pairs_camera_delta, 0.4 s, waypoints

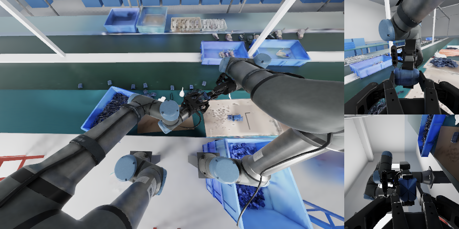R 210 -108 567, -91 40 -15, 2 38 93, 35. L 202 -106 567, 79 -55 27, 61 75 -27, 48. Camera 759, -2 -37 -93

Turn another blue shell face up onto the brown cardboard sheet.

R: position x=+0 y=+0 z=+0 grip=+40 | L: position x=-1 y=+2 z=+0 rotation rx=-0.1 ry=+0.2 rz=+0.1 grip=-40
